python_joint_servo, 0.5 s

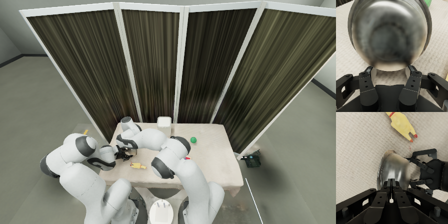R joints 48 34 -1 -93 5 128 147, 456 273 138, -3 6 -100, -55 83 6, 1. L joints 57 26 -29 -144 -78 140 116, 430 315 20, 44 -65 -62, -83 -56 0, 55. Camera -110 -56 1147, 69 2 -72, 2 -100 0
right.servo_j([0.845, 0.596, -0.011, -1.627, 0.086, 2.238, 2.560])
right.gripper.move(0.001)
left.servo_j([0.999, 0.458, -0.506, -2.515, -1.368, 2.445, 2.029])
left.gripper.move(0.055)

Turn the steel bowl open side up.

right.servo_j([0.918, 0.625, -0.033, -1.569, 0.077, 2.203, 2.623])
right.gripper.move(0.000)
left.servo_j([1.036, 0.498, -0.486, -2.494, -1.340, 2.364, 2.060])
